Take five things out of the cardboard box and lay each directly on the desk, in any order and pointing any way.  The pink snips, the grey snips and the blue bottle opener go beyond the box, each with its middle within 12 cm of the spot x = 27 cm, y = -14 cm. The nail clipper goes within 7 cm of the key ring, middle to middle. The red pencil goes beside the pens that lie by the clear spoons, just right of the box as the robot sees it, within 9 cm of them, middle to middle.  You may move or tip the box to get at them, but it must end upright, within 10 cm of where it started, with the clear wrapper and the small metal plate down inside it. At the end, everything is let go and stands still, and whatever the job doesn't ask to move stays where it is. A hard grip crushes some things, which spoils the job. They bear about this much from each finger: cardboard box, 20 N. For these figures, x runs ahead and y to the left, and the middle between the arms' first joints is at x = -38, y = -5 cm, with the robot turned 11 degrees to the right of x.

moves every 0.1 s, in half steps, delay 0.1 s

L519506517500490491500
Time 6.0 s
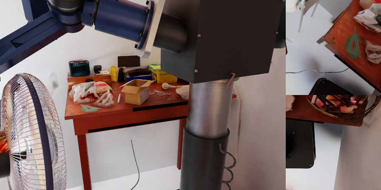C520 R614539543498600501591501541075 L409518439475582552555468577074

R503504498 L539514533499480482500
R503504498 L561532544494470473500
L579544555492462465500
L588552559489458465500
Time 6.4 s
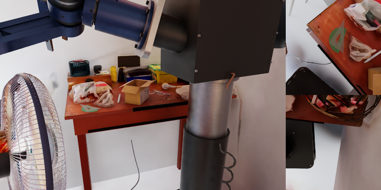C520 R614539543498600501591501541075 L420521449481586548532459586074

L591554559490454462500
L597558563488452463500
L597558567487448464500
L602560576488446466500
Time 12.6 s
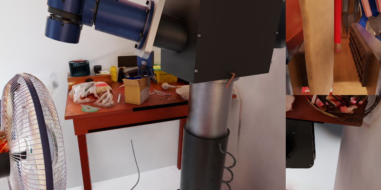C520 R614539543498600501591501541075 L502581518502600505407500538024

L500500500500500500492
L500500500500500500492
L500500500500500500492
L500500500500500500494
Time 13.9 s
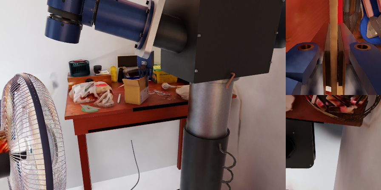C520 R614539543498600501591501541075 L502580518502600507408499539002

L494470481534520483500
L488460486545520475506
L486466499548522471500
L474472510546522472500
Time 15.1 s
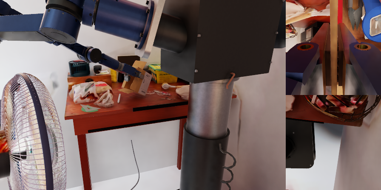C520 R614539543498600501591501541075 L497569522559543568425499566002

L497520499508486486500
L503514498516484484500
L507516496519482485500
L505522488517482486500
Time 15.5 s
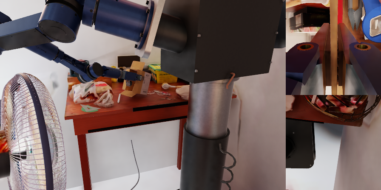C520 R614539543498600501591501541075 L497572523554526580417499556002

L506520483517482486500
L501520474504492495514
L497522465492500502510
L488520475477500513512
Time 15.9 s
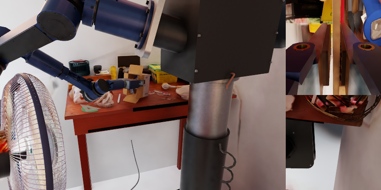C520 R614539543498600501591501541075 L497575518549519585413500550011

L487526480463500521506
L492514486464500518507
L493506492469500518500
L496504493468498516500
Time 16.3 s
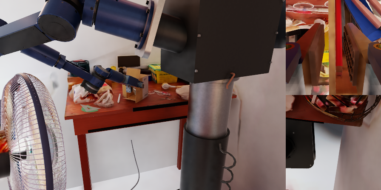C520 R614539543498600501591501541075 L495580514544546577413499550017

L499502494468498516500
L501500493464500518500
L502496495463502521500
L506494494461500520496
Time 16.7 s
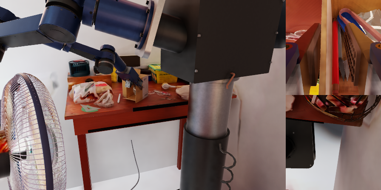C520 R614539543498600501591501541075 L493582513535570562413499549018

L507492496461500520500
L506492503481502511495
L507490505497500502493
L500500500500500500494
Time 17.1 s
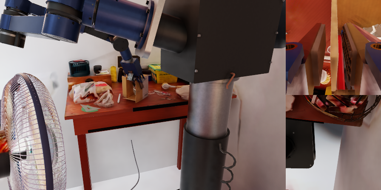C520 R614539543498600501591501541075 L494581512527585546413500550012

L502502499500500500495
hold
hold
hold
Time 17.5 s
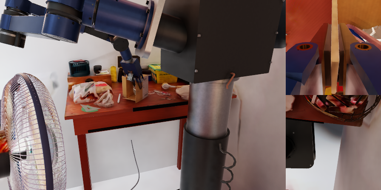C520 R614539543498600501591501541075 L494581512527585546413500550003

hold
L500500500500500500496
hold
L499496498507502496500
L497492495514504492506
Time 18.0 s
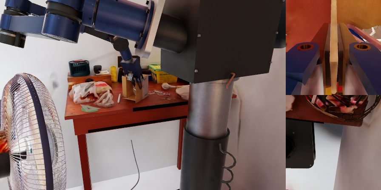C520 R614539543498600501591501541075 L494581512527584547414500550002

L496494500514504492500
L497496506514504492500
L503498517512504493500
L506502522508504493500
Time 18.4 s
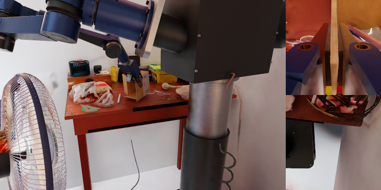C520 R614539543498600501591501541075 L494579513534577555415500553002

L509500525506502494500
L509500525505500497500
L508498514505500497500
L505498504507500496500
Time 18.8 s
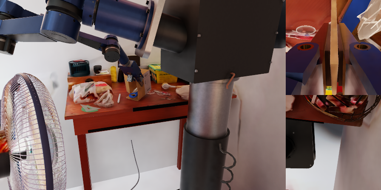C520 R614539543498600501591501541075 L496579518537572558416500554002

L500498500507500496500
L496500497505502497500
L495500496505500497500
L495500496505500497500
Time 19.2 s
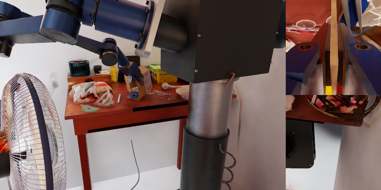C520 R614539543498600501591501541075 L496578519539568561416500554002

L498500497
hold
hold
hold
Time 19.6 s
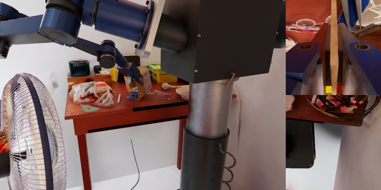C520 R614539543498600501591501541075 L496578518540567562416500554002

hold
hold
hold
hold
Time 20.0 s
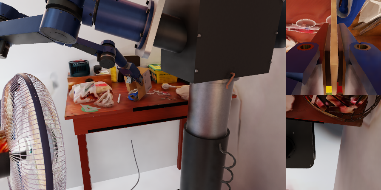C520 R614539543498600501591501541075 L496578518540567562416500554002

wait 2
L494502490503498498500
L488500479506498494500
L484502468506498494500
L481502462507496496500
L483502461507496496500
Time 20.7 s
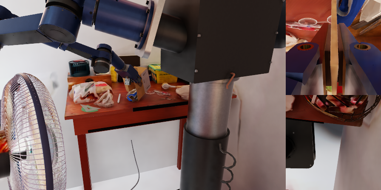C520 R614539543498600501591501541075 L493578513542562566415500553002

L481502462507496496500
L483502470509498495500
L487502480509500495500
L491502489508500498500
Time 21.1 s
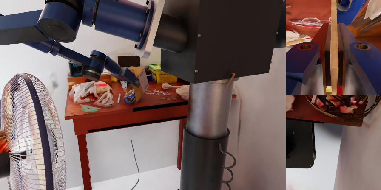C520 R614539543498600501591501541075 L491577506543556571414501551002

L495502496508500498500
L500502500507500496500
L501502506505500497500
L502502508503500498500
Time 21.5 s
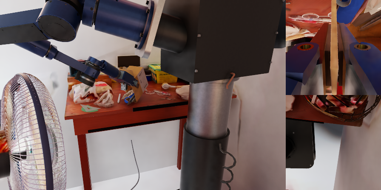C520 R614539543498600501591501541075 L490577506544551574414500551002

L504500507503500498500
L502500503
hold
hold
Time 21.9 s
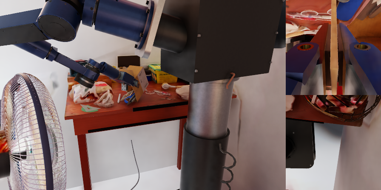C520 R614539543498600501591501541075 L490577507545549575414500551002

hold
hold
hold
hold
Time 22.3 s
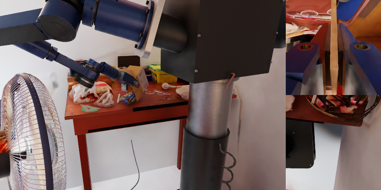C520 R614539543498600501591501541075 L490577507545549575414500551002

hold
L508500507491500505500
L514500513482500512500
L521498513475498512500
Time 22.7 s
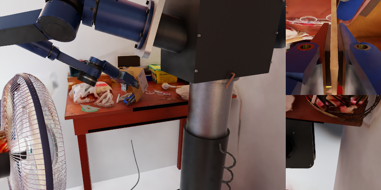C520 R614539543498600501591501541075 L490579508542555572414499551002

L522500515469498515500
L522500515469500518500
L521500518469498515500
L519502517475498512500
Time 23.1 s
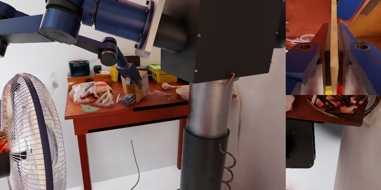C520 R614539543498600501591501541075 L494581511532577556413501549002

L515502515481500511500
L510502510486500508500
L508498509491502505500
L505498504
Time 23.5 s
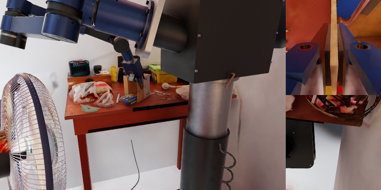C520 R614539543498600501591501541075 L496581513527584547413501549002

hold
hold
hold
L500500500500500500514
L500500500500500500510
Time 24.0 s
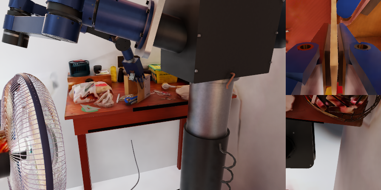C520 R614539543498600501591501541075 L496581513527585546413501550004

L495490482501500502515
L488482466501500502509
L484472454500500500516
L478466448500498500512
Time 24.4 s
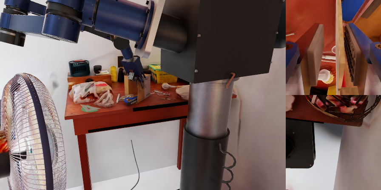C520 R614539543498600501591501541075 L494578507526585546413500550021

L494482460500500500518
L511502475500500500513
L530524481500500500518
L543538483500500500513
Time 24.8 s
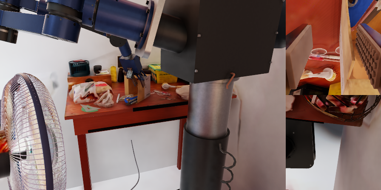C520 R614539543498600501591501541075 L495576501526585546413500549039

L549546489500500500518
L548548496500502500513
L546546504500502500518
L545544511499500498513
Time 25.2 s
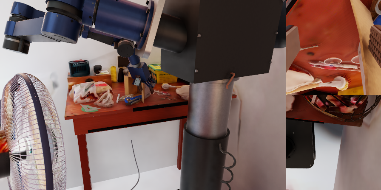C520 R614539543498600501591501541075 L505586501526584547413499550061

L537538516499500498514
L528532521500500500508
L516518516500500500505
L509504509
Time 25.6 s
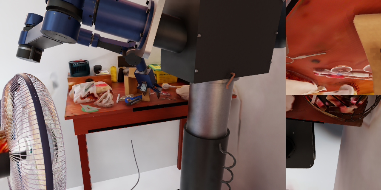C520 R614539543498600501591501541075 L511593504526584547413499549073

L488478482
L466456459
L439454456495496503500
L418458459490492506500
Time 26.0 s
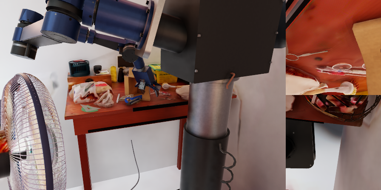C520 R614539543498600501591501541075 L506588499526585546413500549073

L411458463488490507500
L409460464488490507500
L413458464490490506500
L411458463490488506500
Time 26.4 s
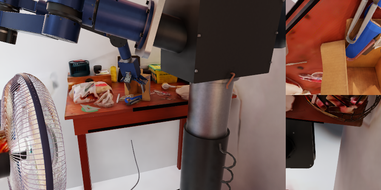C520 R614539543498600501591501541075 L486578488518591538409500542073

L412460462490490506500
L411458463490490506500
L448474481495494503500
L487490498
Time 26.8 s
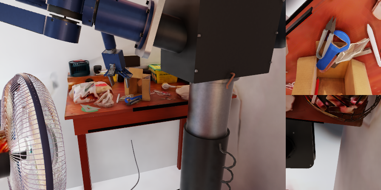C520 R614539543498600501591501541075 L470571481512594532407499537073

hold
hold
hold
L521516521505512509479
L540534539512524516479
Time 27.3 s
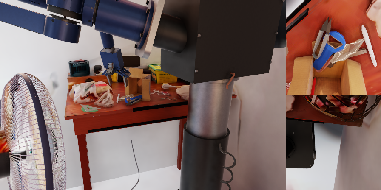C520 R614539543498600501591501541075 L470571482511594533408497539071

L564552553519534522465
L578562566524540526481
L572556551521534521490
L563546538517526518500
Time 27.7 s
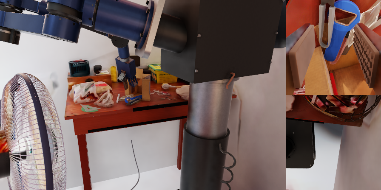C520 R614539543498600501591501541075 L485582497506588547424473560032

L533546527508514509500
L514548522
L502526512
L499508503
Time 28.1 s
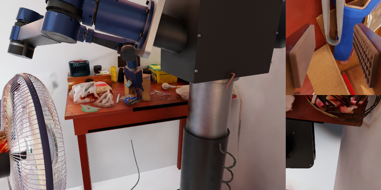C520 R614539543498600501591501541075 L488590502504587550429467562032

hold
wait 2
L501516511
L500534521
L501534518502500499500
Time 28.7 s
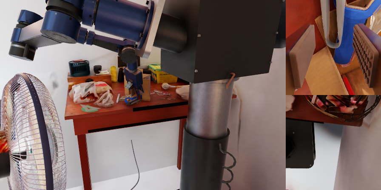C520 R614539543498600501591501541075 L488592504504586550429467563032

L501526513
L501516506500500500474
L500504500500500500474
L499500498500500500483
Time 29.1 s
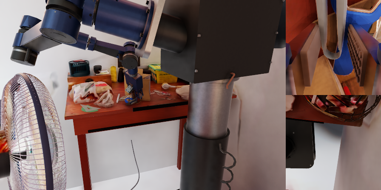C520 R614539543498600501591501541075 L489597506504586551429467562021

L500500500500500500488
L500502500499500498488
L502502499499500498488
hold
